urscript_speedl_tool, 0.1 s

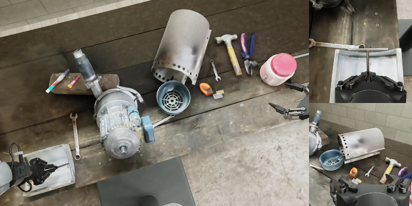R 416 810 249, -58 59 56, 67 -4 74, 89. L -383 1013 11, 28 95 13, 30 4 -95, 6. Camera 1073, 0 97 26, 100 0 0

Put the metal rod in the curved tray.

speedl(in_tool([0.000, 0.000, 0.000, 0.00, 0.00, 0.00]), a=5) # right
rq_move(0) # right
speedl(in_tool([-0.015, 0.003, 0.029, 0.00, 0.00, 0.00]), a=5) # left
rq_move(255) # left
